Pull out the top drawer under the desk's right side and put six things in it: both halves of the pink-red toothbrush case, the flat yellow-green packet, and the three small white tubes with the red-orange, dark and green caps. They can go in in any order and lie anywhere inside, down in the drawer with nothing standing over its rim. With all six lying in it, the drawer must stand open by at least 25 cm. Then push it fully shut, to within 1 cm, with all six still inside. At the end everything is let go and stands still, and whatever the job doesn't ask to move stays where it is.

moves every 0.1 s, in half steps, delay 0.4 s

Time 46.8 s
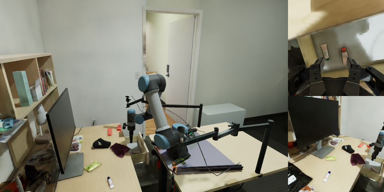C517 R471709586498600492506508600048

R501494494
hold
hold
hold
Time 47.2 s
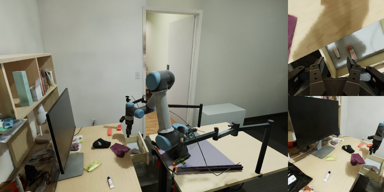C517 R469693577494600497519504598048

R497500500
R491500492502504499500
R483498480502506499500
R473498468499510498500
R464496457499512498500
R455494446499514498500
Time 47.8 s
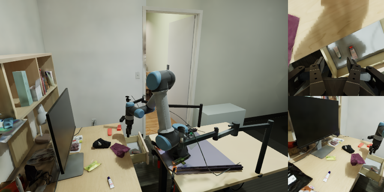C517 R468694577495600497519504598048

R452494433500516497500
R448494421500518497500
R445494411499522496500
R444492401499524496500
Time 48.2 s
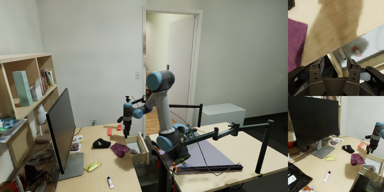C517 R463693569495600497526504596048

R446492391499524496500
R449490381500526497500
R452490373500526497500
R457490367500528497500
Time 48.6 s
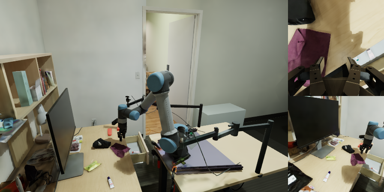C517 R453691554497600496538504592048

R464490359500528497500
R471490355500528497500
R477490353500528497500
R486490354502526496500
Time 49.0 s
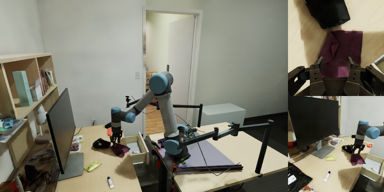C517 R445690531498600497553504585048

R494490355503528497500
R502490358503526497500
R509490363502526499500
R513490368502524499500
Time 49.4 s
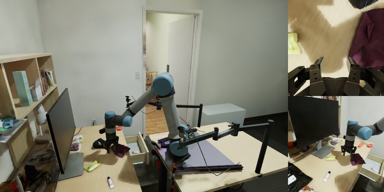C517 R441688505499600497567503574048

R517492377502522499500
R522494386502520499500
R524494397502518499500
R524494410503518500500
